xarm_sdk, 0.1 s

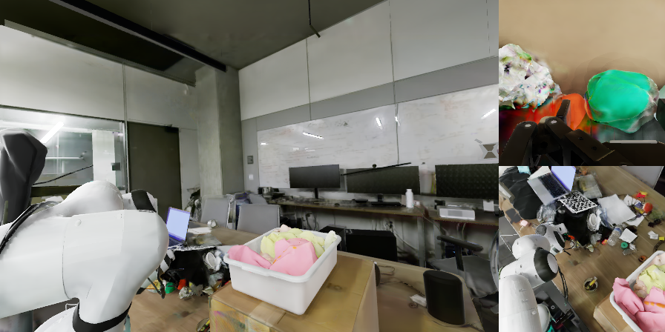R 525 607 31, 49 19 -85, -40 92 -3, 82. Camera -89 -382 616, 81 58 1, 58 -81 -6
arm.set_servo_cartesian([524.9, 607.3, 30.6, -178.2, 31.5, -155.4])
arm.set_gripper_position(800)

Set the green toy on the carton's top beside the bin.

arm.set_servo_cartesian([521.9, 616.9, 15.7, -179.6, 31.5, -155.5])
arm.set_gripper_position(796)
